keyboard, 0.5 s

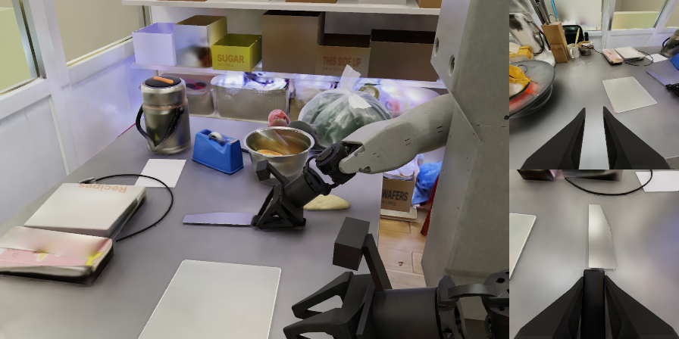R 15 564 801, -72 69 7, 10 0 100, 32. L 45 364 330, -84 41 36, 40 0 92, 27. Camera 580, 0 48 88, 100 1 0

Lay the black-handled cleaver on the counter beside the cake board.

R> s1 z20
